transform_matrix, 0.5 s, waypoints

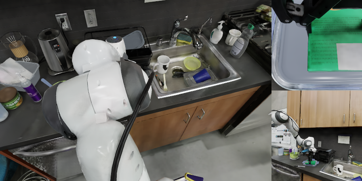R 607 -121 140, -1 -3 -100, -96 -29 2, 77. Camera 0 19 927, 57 -21 -79, -34 -94 1
matrix: 0.287 -0.958 -0.007 0.607 -0.957 -0.287 -0.028 -0.121 0.025 0.015 -1.000 0.140; gripper: 0.077

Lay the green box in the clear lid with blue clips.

matrix: 0.288 -0.958 0.000 0.612 -0.958 -0.288 -0.005 -0.118 0.005 0.002 -1.000 0.137; gripper: 0.036
